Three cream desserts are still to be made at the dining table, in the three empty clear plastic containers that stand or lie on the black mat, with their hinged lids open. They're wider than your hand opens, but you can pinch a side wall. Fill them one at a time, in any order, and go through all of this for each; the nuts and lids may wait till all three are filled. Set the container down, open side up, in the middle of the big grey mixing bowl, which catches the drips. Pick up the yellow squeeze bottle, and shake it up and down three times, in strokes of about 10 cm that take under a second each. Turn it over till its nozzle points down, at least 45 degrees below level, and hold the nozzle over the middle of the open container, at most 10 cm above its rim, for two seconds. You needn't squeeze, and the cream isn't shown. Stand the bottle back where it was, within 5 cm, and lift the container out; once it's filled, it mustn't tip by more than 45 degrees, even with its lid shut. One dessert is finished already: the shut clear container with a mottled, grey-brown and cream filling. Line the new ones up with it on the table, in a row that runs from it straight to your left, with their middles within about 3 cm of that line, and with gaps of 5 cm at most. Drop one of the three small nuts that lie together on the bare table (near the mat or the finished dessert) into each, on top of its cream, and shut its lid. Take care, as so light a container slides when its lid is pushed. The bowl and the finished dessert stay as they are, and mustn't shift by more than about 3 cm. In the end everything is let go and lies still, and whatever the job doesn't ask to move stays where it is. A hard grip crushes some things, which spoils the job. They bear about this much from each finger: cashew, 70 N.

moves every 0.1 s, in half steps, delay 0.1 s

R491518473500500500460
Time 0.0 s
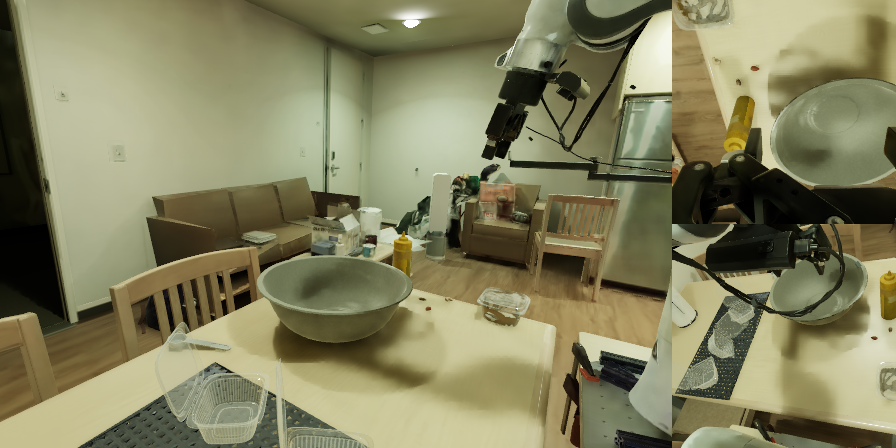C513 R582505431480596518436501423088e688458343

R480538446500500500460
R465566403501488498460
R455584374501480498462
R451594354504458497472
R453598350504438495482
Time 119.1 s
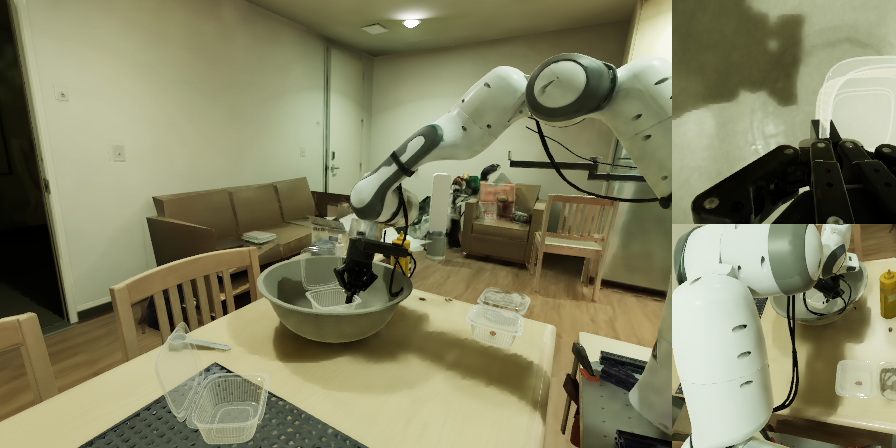C513 R511598458480596478413473459003e603471410

R573330469504432497497
R600348455504412497497
R615368447505400498497
R631398432505394498497
R638418422505390498497
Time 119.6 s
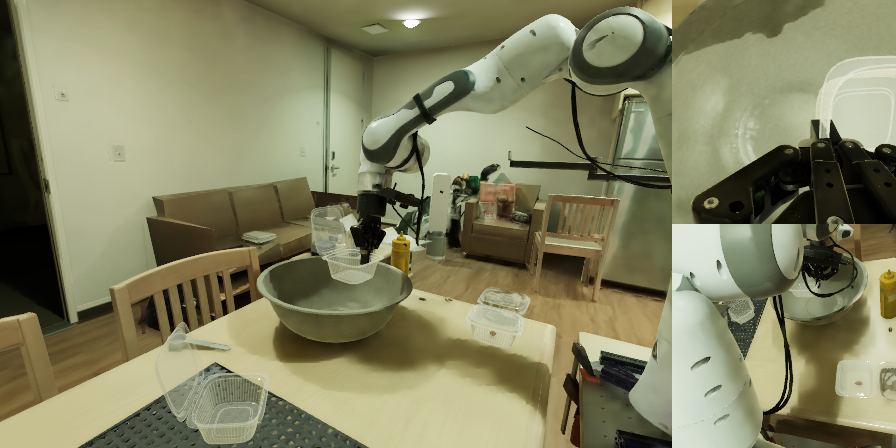C513 R522568451492595471442472424003e615458402

R647452411507390499497
R654478408507388499497
R655514406506388501497
R655542406506388501497
R645572412506388501497
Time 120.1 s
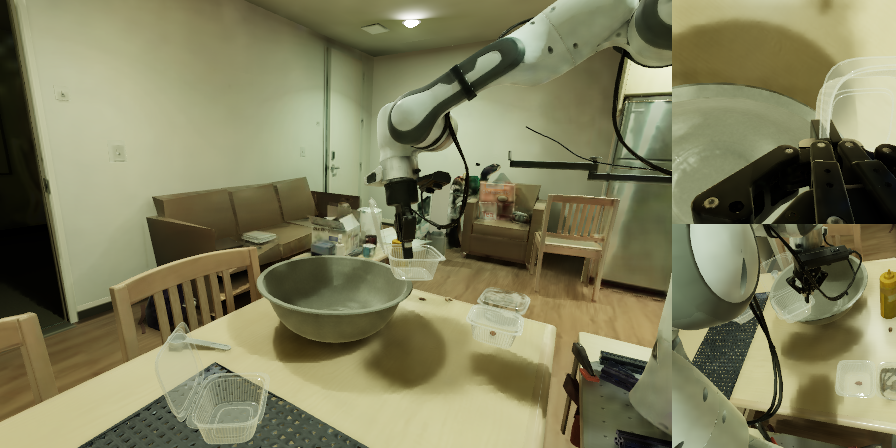C513 R546560433513595471506471405003e628449390

R634592421509388504497
R609618435510390507497
R593636445510394507497
R567646463510416507497
R544648479507436508497
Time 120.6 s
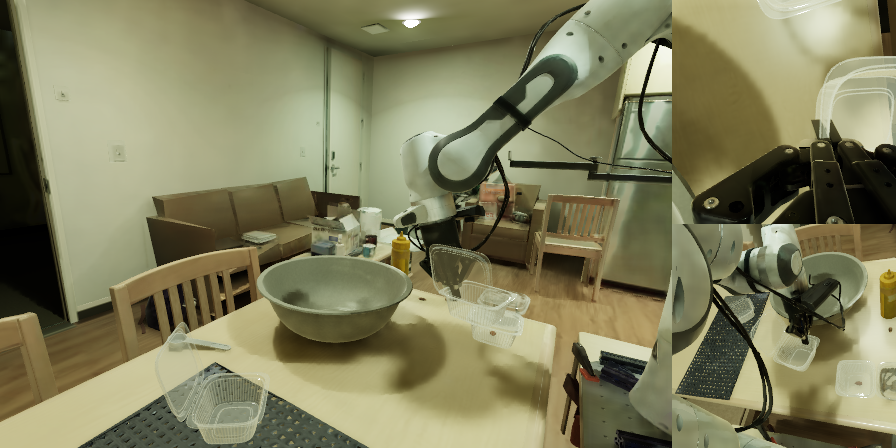C513 R568579418528595485565470430003e634446382

R520628496505460507497
R502612505504478506497
R488586510504488506497
R482568514504492506497
R483550516506496505497
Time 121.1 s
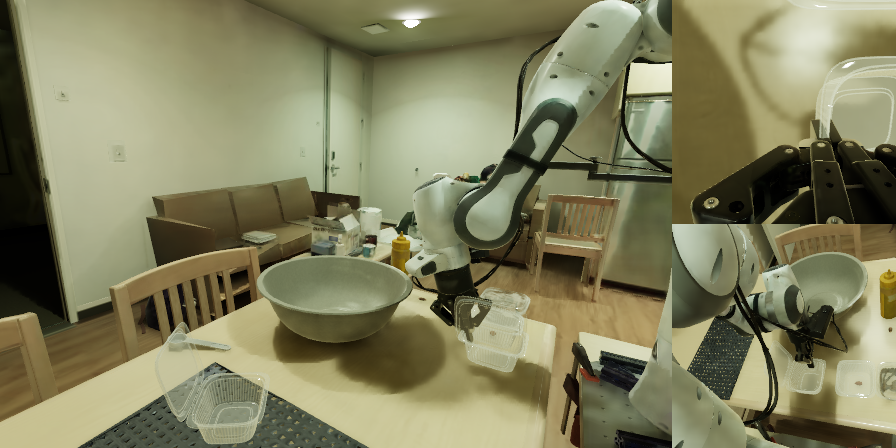C513 R575600414530595491578470446003e627448387

R482538518506498505497
R481524517506498505497
R481514517508500506497
R479508516508500506497
R479506516508500506497
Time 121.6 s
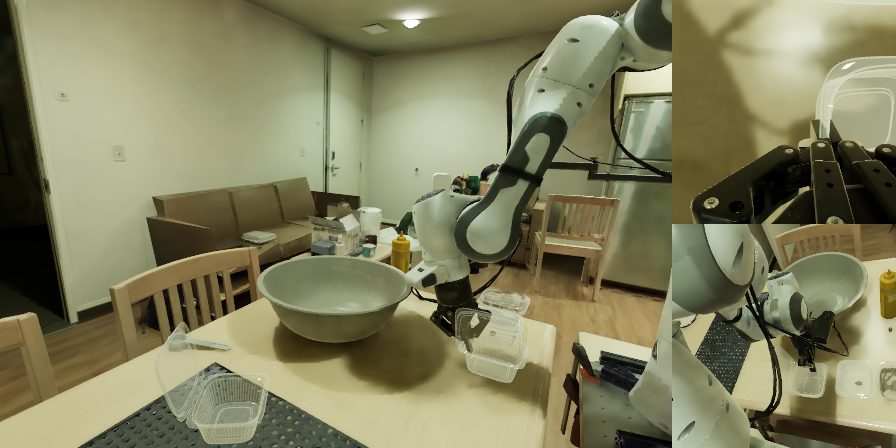C513 R575605414530595491579470447003e623450390

R481506517508500506497
R481506515506500505497
R485506513505502503497
R490506506
R492504503
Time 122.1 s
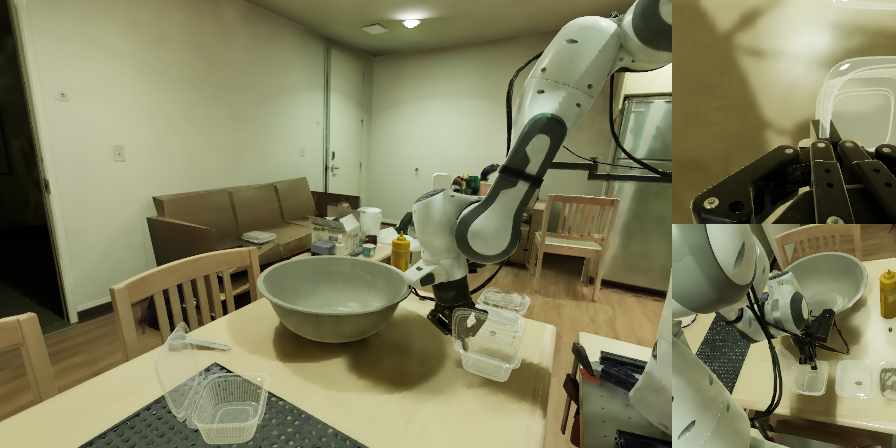C513 R573606416528596494580473447003e623450390

R496502500
hold
hold
hold
hold
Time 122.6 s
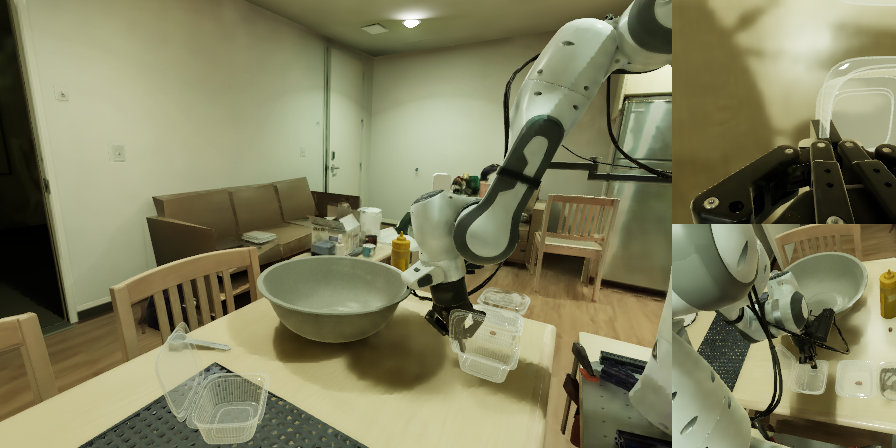C513 R572606416528596494580474446003e622451391

R503498499500500500536
R501498498500500500536
R493470501500500500533
R486442502500500500524
R487418514500500500515
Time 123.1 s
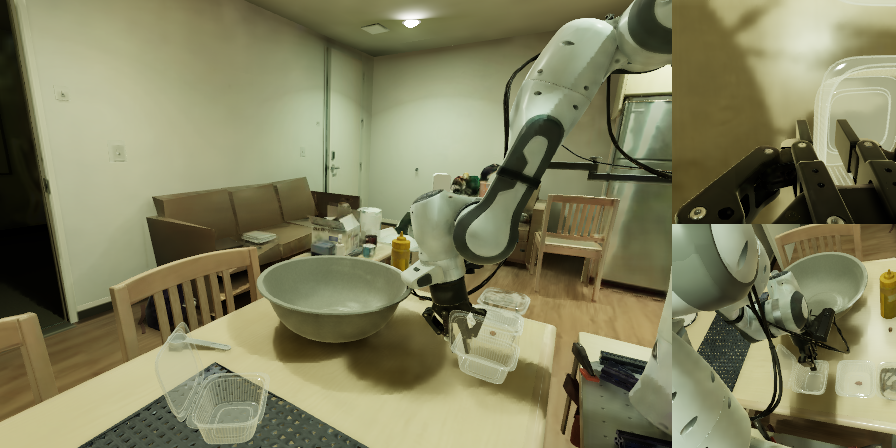C513 R571606417527596494580474446029e623451390

R493402523498500499505
R515402561
R537410598
R555432634496510503500
R564454656497520505500
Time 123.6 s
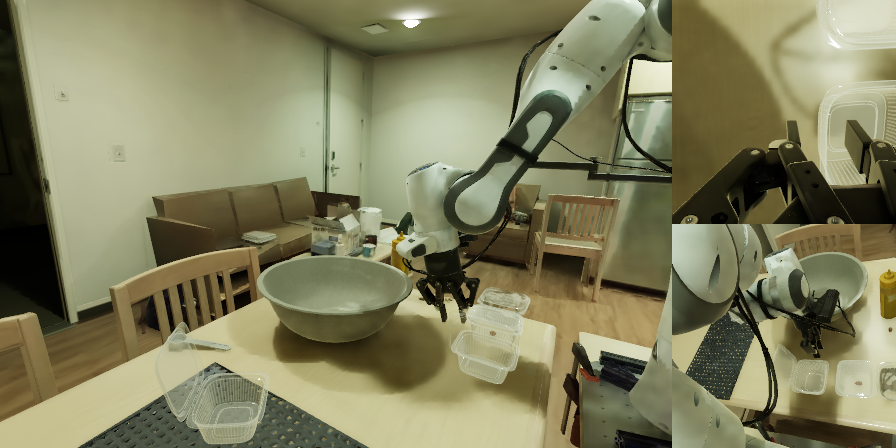C513 R570593425527596497580476444039e629448387

R565476663503546512500
R562490666507566517500
R553504666511584523500
R545516664514594527500
R539530663516596528500
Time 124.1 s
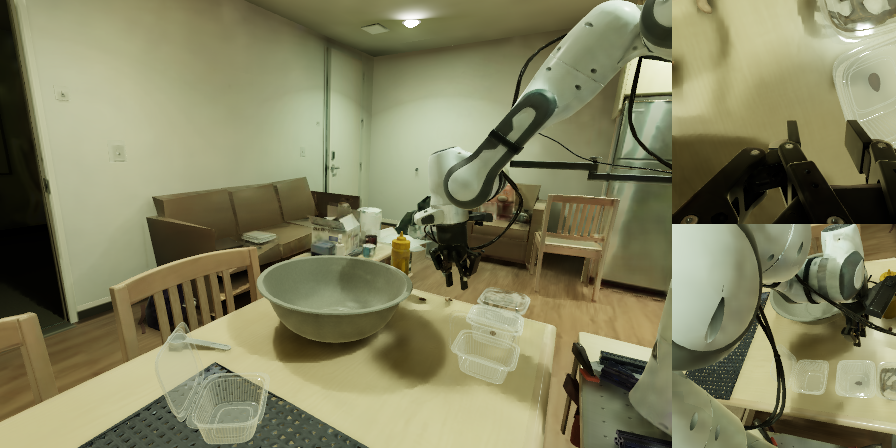C513 R583586460516599496556487418039e634448393

R536540664516594528500
R528554640510568520500
R520564619503544512500
R506552574499522506500
R493536541498512504500
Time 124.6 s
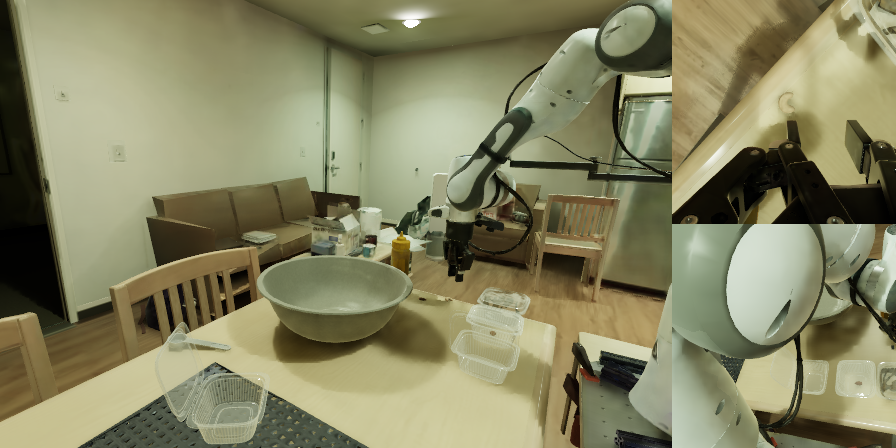C513 R591593486502600500514500401039e632452404

R489518519498506504500
R489506508500504504500
R490502502
R491502500
R494502499
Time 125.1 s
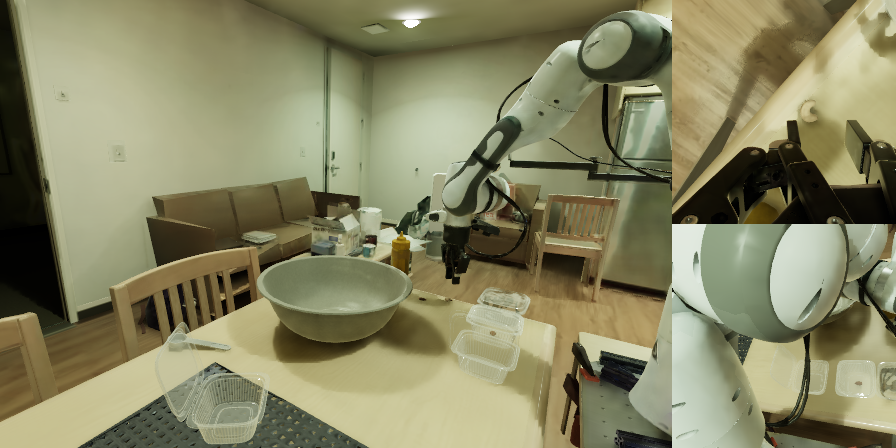C513 R591596490502600501511500401039e629455409

R496502498
hold
hold
hold
hold
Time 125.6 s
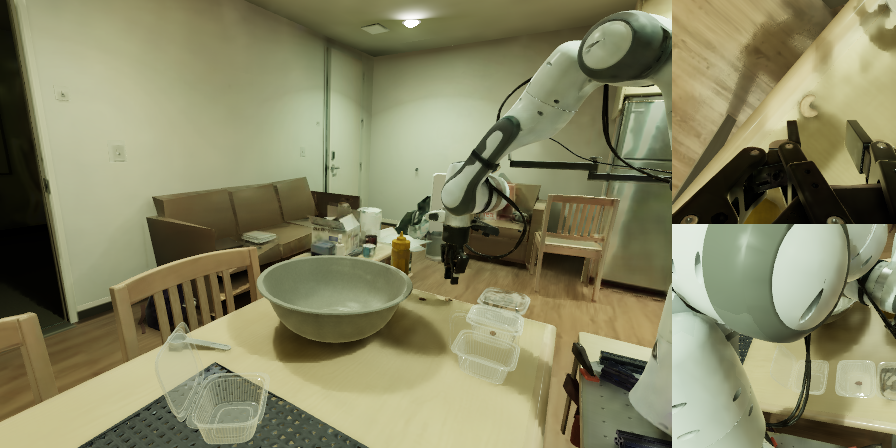C513 R590596490500600500510500400039e629455409

hold
hold
hold
R500522500
R502544501
R502560501
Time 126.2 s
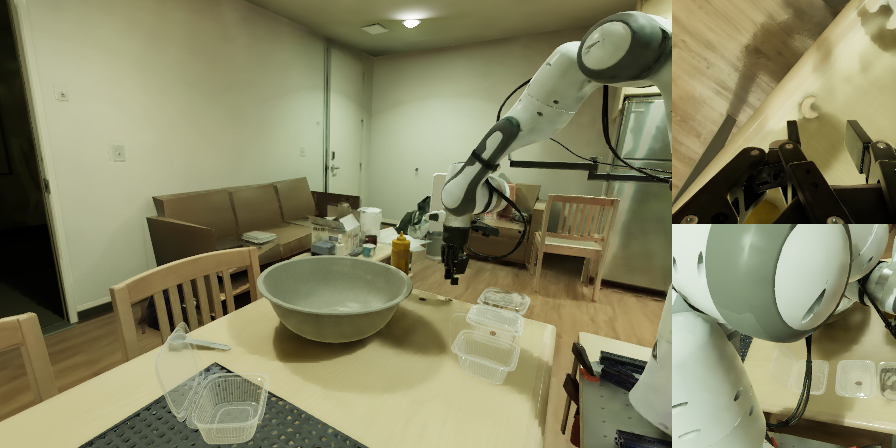C513 R590597490500600500510500401039e629456410

R502568501
R501560503
R500548504
R497534505
R497524507
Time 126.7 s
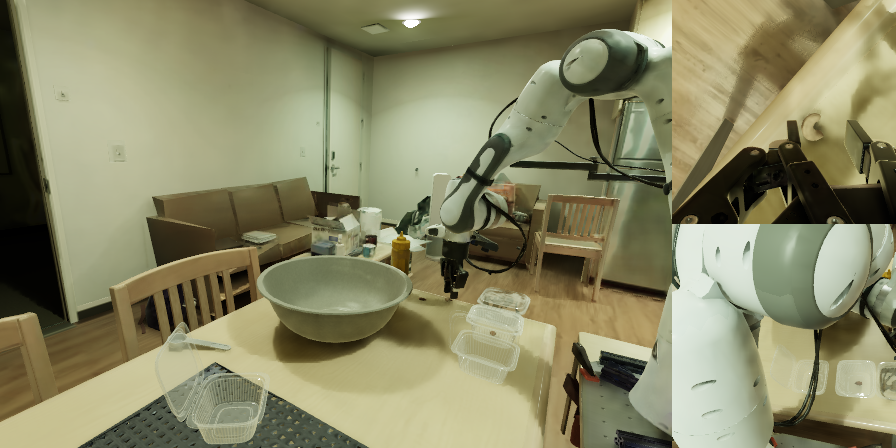C513 R591607489500600500510500401039e626460415

R497516507
R497514507
R497510505
R497508505
R497506505
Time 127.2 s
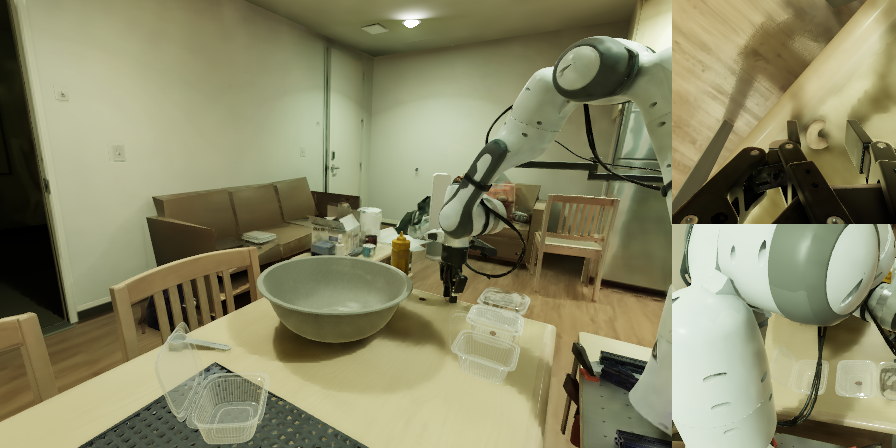C513 R590611490500600500510500401039e625462417

R497502505
R499500506
R500500504
R498500504
hold
hold
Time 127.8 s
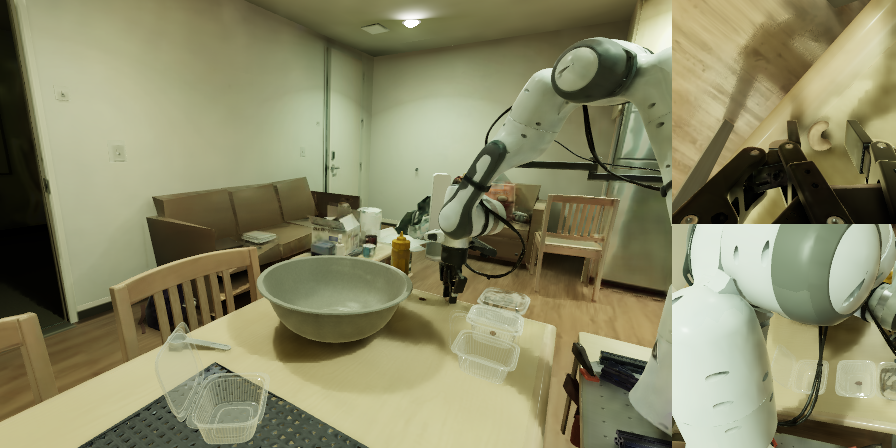C513 R590612490500600500510500401039e624462418

hold
hold
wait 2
R501500498498500499462
R501500498498500499462
R501500498498500499465
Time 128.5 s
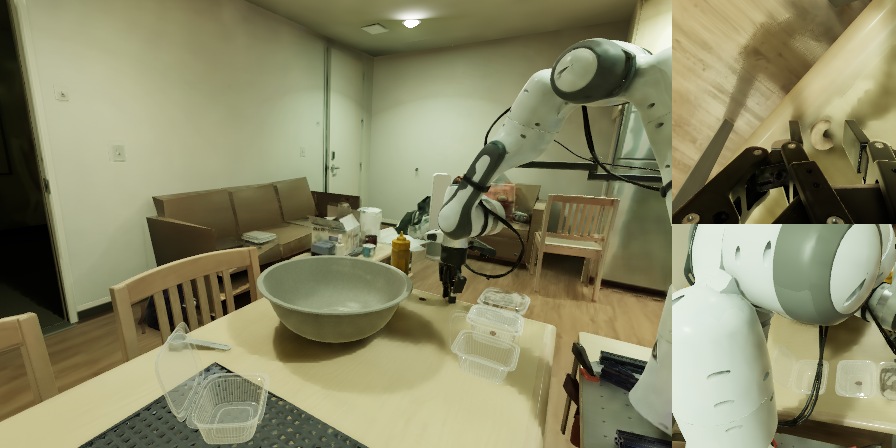C513 R590612491500600500511500401031e624463418

R501500498498500499474
R501500498498500499484
R501500498498500499484
R501498498498500499484
hold
hold
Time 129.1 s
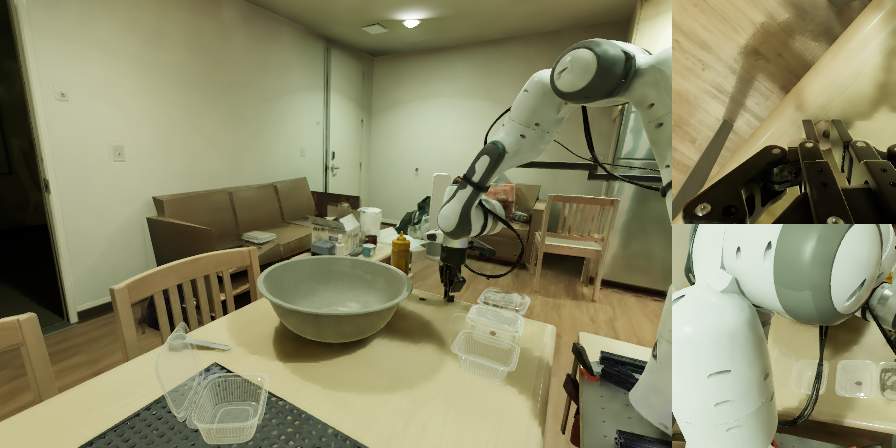C513 R590612491500600500511500401016e624463418

hold
hold
R502478496
R501456494
R497428461
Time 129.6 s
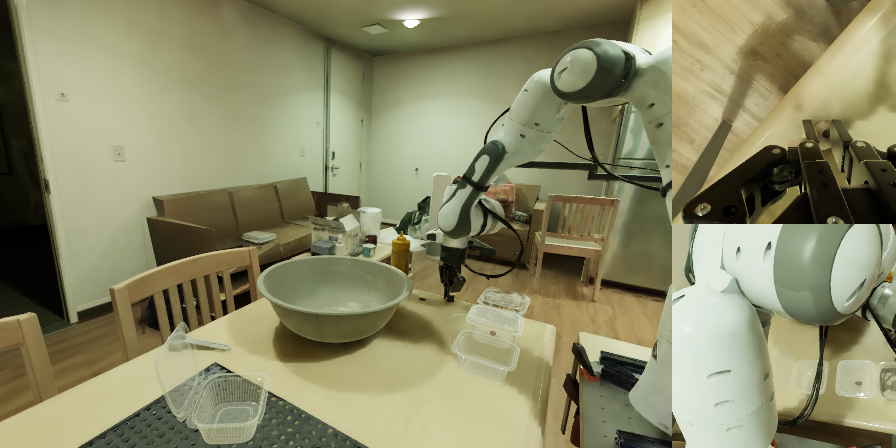C513 R590611490501600499511499401016e625462417

R493404428
R489398381501484503490
R487398343500472504490
R488408319498454508490
R495416309496442509490
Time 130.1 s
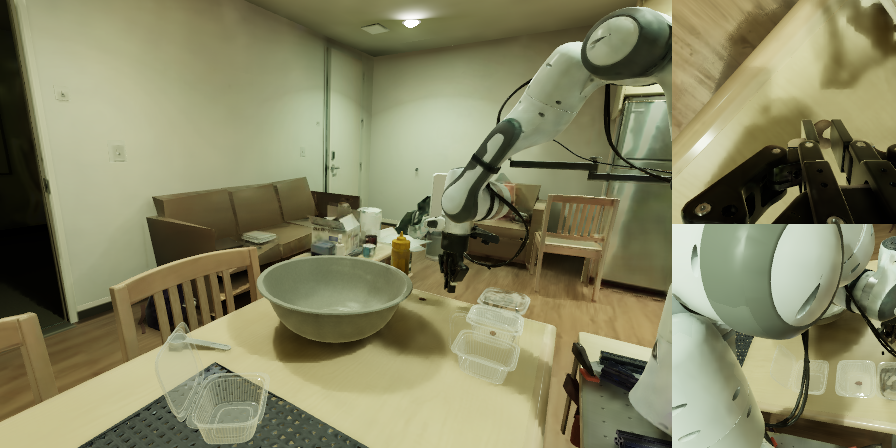C513 R586600481499600498516498401016e629455408

R500430307497434512490
R502440308496430513490
R504458309496430513490
R504470309497428514490
R508494310497432514490
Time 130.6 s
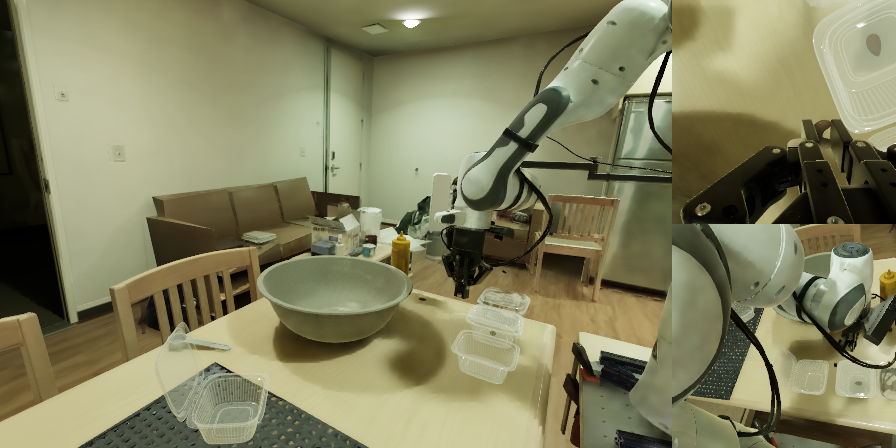C513 R582589445494599490558496419016e640445385

R510512314497434514490
R514534338499452511490
R514548365502468510490
R513562418507484508490
R512570457508492506490
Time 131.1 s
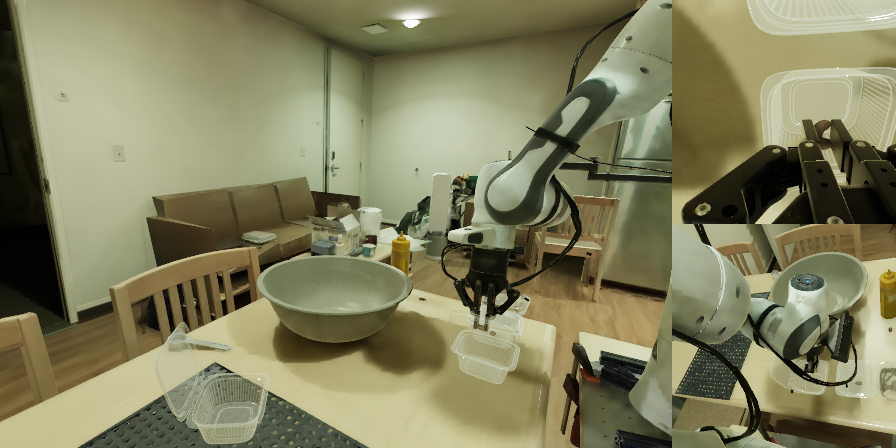C513 R581592416492598482582496442016e646443374

R511568487508498502490
R510564503506500501490
R508546511507500499490
R503528512506500501490
R499512515506500501490
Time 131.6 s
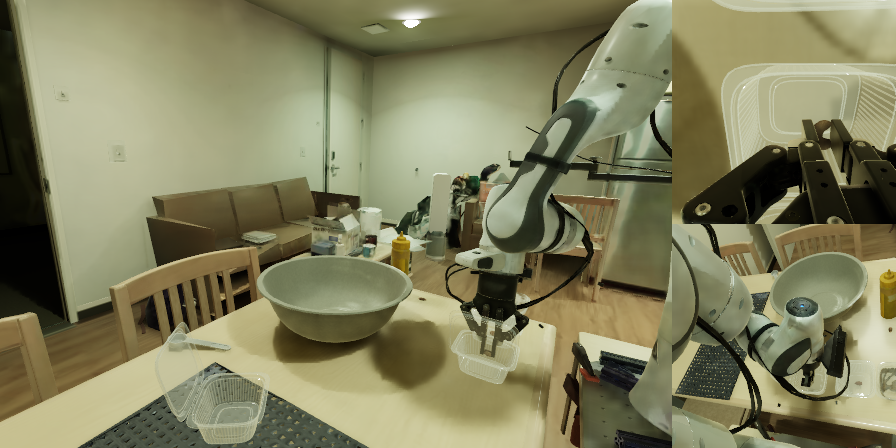C513 R583603408491598483584498445016e638444379

R497504514506500501490
R497500514508502502490
R500500513508502502490
R502502510
R505502504
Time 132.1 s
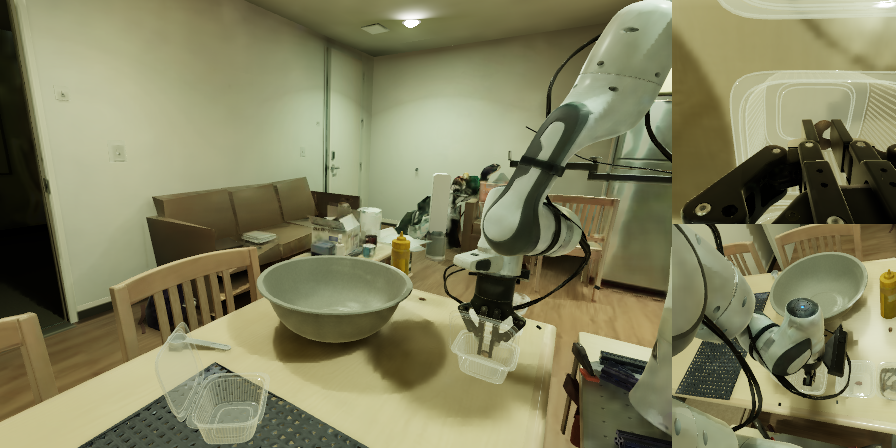C513 R582604410491598484584499445016e636445380

R507502499
R508502497
R505500498
hold
hold
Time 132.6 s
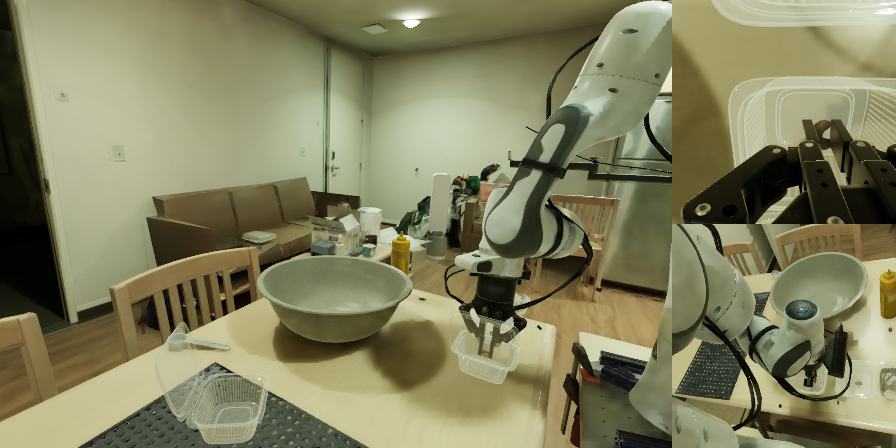C513 R583605410491599486584500445016e636445381

hold
hold
hold
hold
hold
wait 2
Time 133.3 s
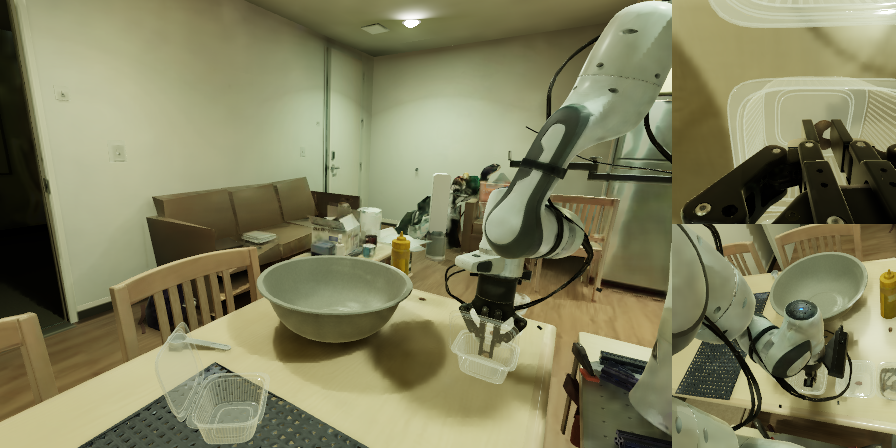C513 R583605410491599486583500445016e636445381

hold
R499498497500498500514
R499498497498498499514
R499498497498498499514
R502498496498498499506
R499464493
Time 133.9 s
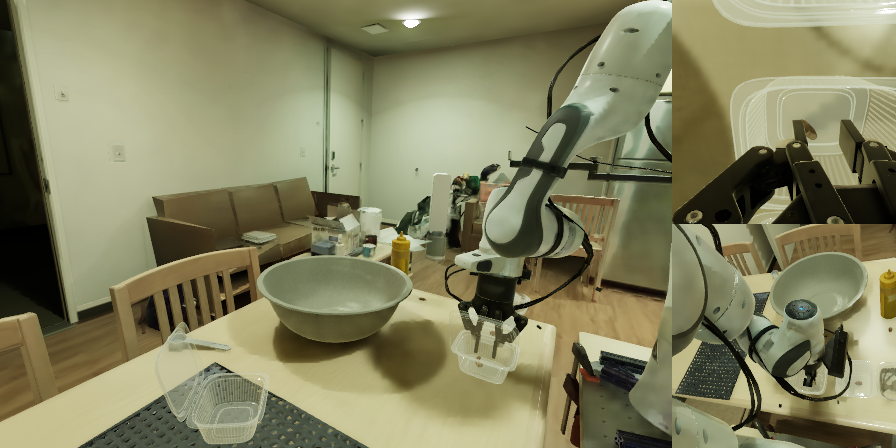C513 R582604411490599486583500445030e637445380

R496430489
R493384483496500503500
R491350482496502505500
R490332471492502507500
R486328460492502507500
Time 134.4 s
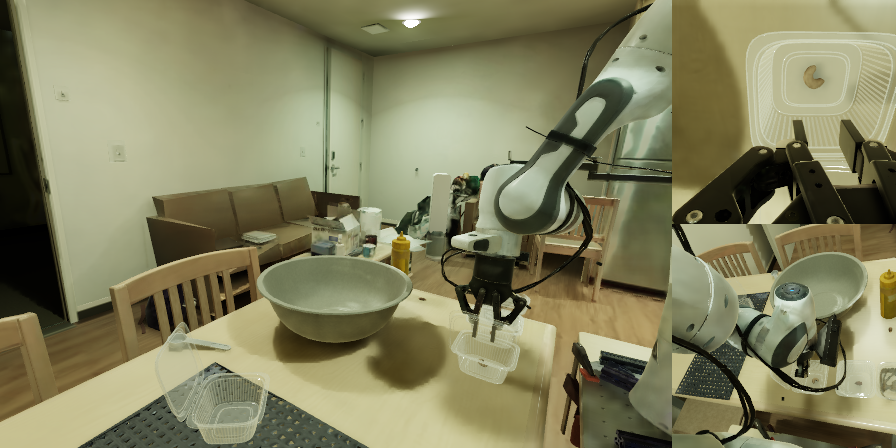C513 R579590407490598483584499446030e651444372

R471348437489502508500
R456368421488502510500
R438416399483500512500
R423454380478500514500
R430504393480500508500
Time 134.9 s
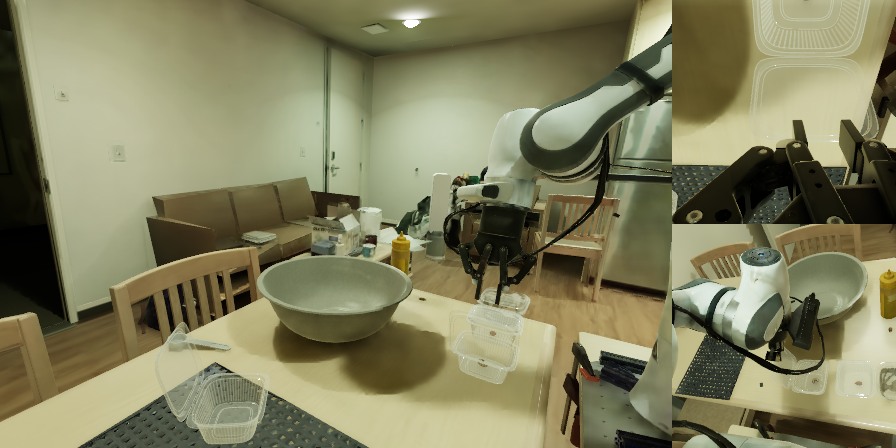C513 R573567397484596478583501445030e674448357

R441540416485500504500
R461560461493502501500
R478570494
R497558521
R507540537
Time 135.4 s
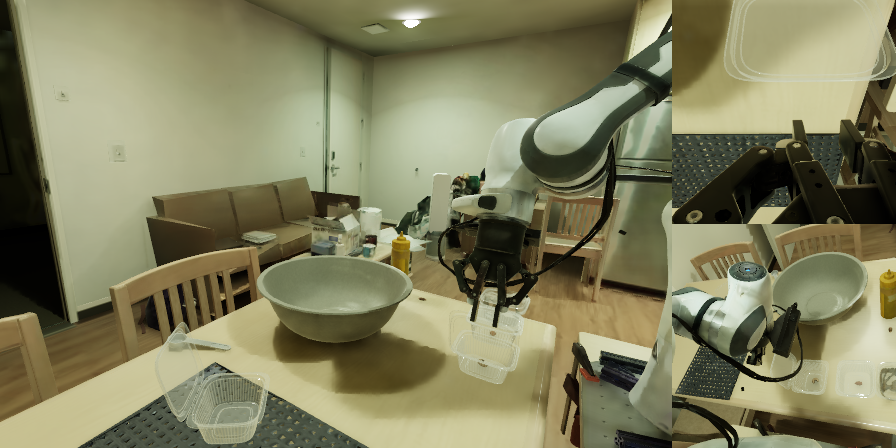C513 R565571381480593470583499444030e671446362

R511522545
R515512552e480496495
R521506557e486498491
R525504559
R532506558499494502500
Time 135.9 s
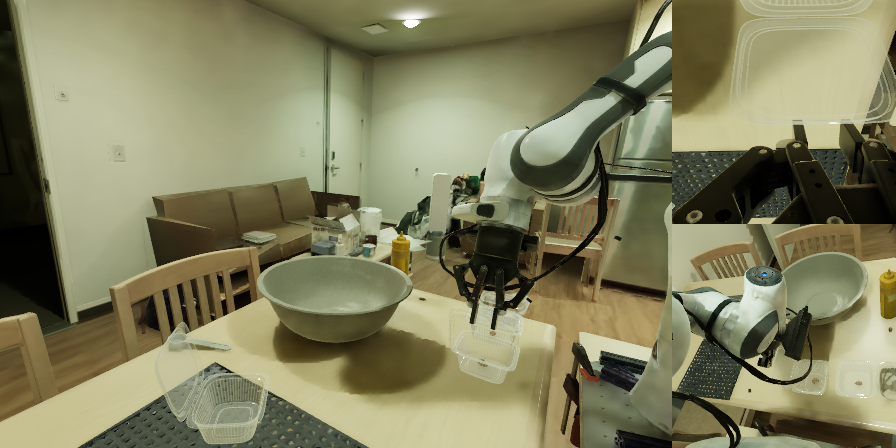C513 R568574388479593470582500442030e667445364

R537506560499492502500
R546516569497494501500
R552524576497494501500
R555542580498494499500
R555560580498494499500
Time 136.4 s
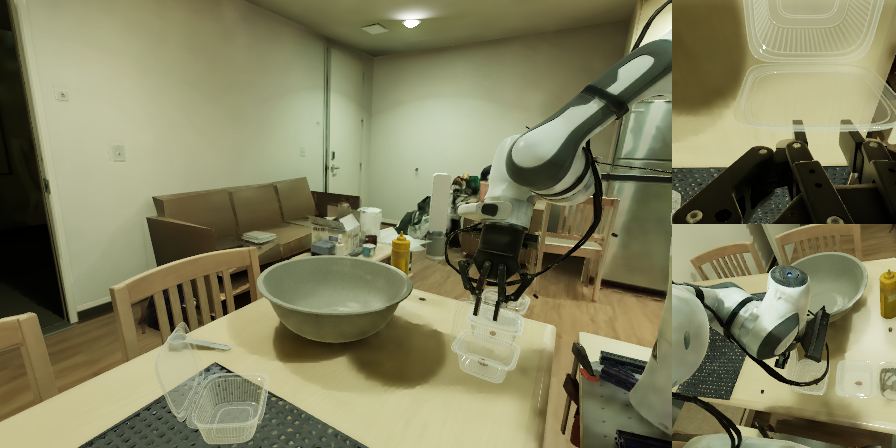C513 R574576398478593470582501442030e666445364

R548578575499492497500
R543594572501494498500
R531596560501494498500
R519590547
R509574536
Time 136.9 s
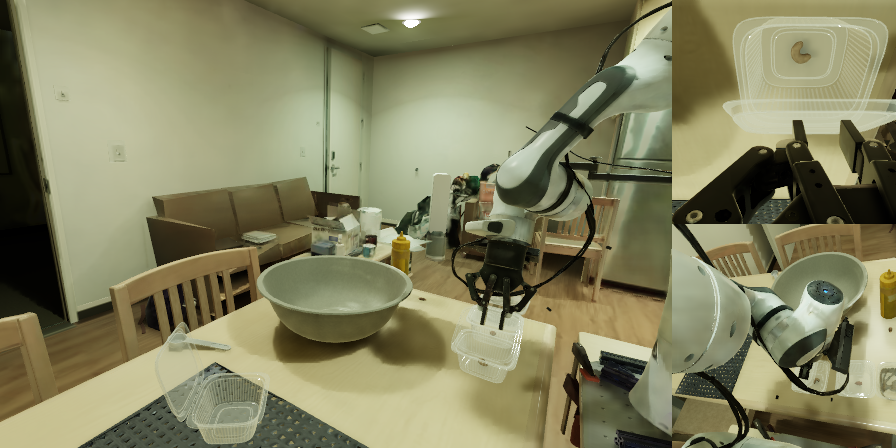C513 R583588408479593469582500443030e657443372

R499558530
R492542525
R489532523
R490524522
R490518520
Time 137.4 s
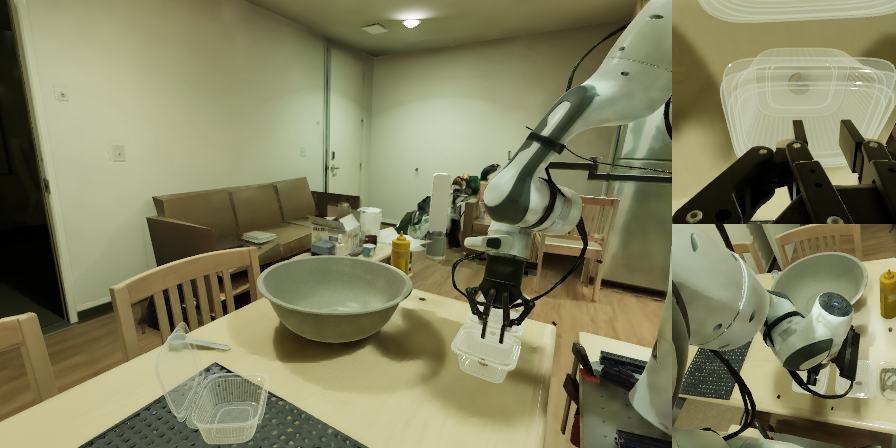C513 R584596410480593468582498443030e647443378

R492514521
R493512519
R493512519
R495510515
R497508512
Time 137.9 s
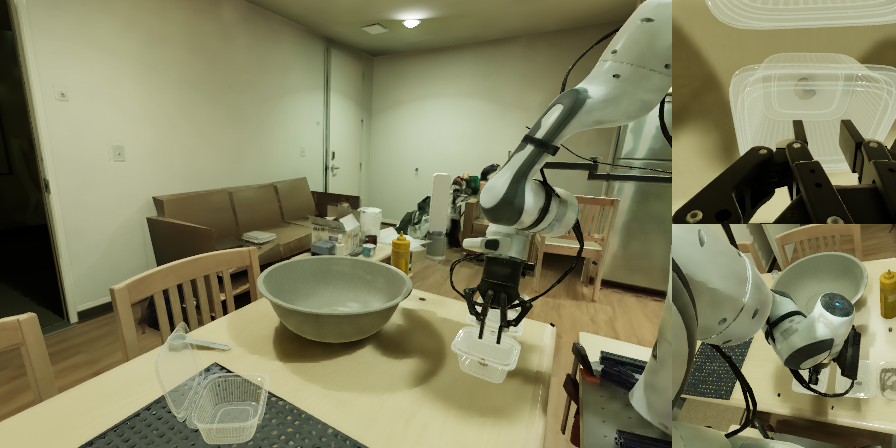C513 R584597411479593468583499444030e645444380

R497506505
hold
hold
R504502497
R504502497
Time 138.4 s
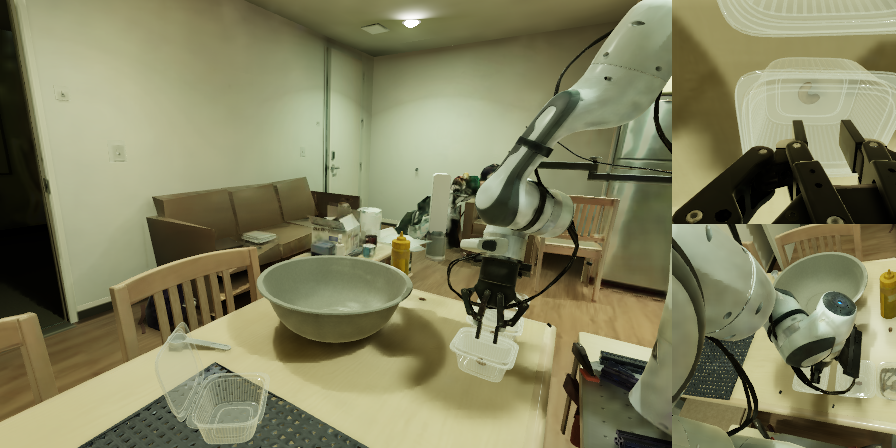C513 R583597412479593469583500445030e643444381

R504502497
R504502497
R504502497
R504502497
R504502497
R504502497
R499480497500500500507
R493458497500500500507
R458444482500500500505
R424430465
R379430439
R349436422
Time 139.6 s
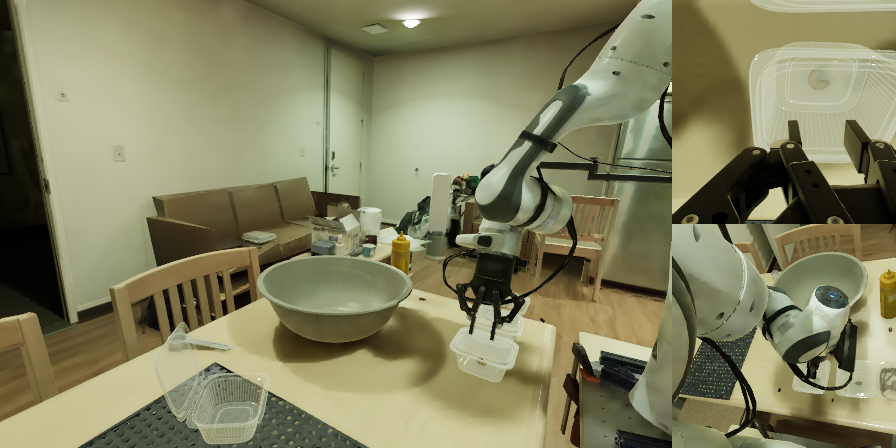C513 R578594411479593470584501445037e644444379

R333452413
R325466411495504497500
R324480414495506497500
R321490420497506496500
R319496423502516496500
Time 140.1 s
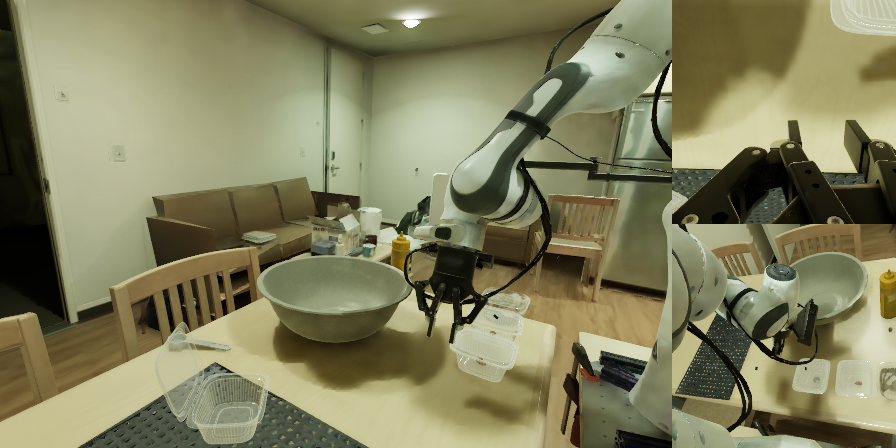C513 R552587396479593469585501447037e639444377

R317496424507528495500
R332496434514540489500
R365494448513540491500
R380492455516546490500
R400490467515544492500
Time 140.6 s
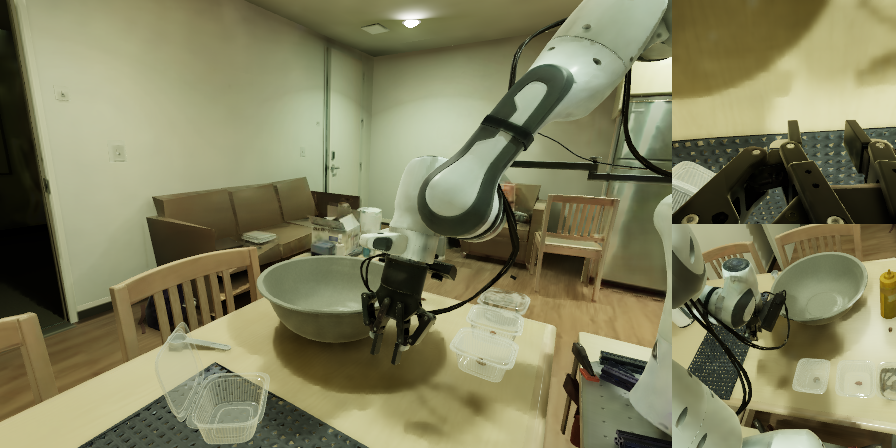C513 R522587380479596479575502434037e620449377

R396486467518548491500
R404484473517546493500
R391484467520552492500
R408486475517546493500
R388486466522556486500
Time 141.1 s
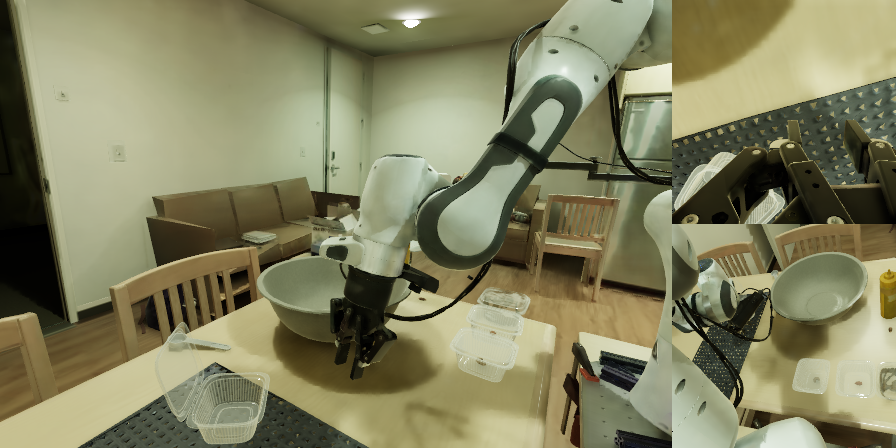C513 R505587372480598495556507418037e611454372

R414488480519544489500
R386484469525556485500
R365484461530564484500
R349482458535570483500
R367484467530558488500
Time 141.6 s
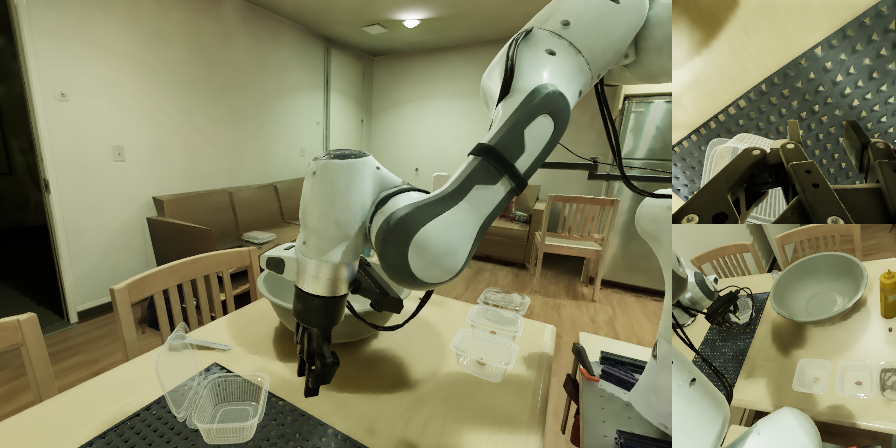C513 R488586362489599510530513406037e599464363

R360492468526544493500
R361494475522534495500
R383490490517526497500
R406496501514520498500
R429504508510516498500
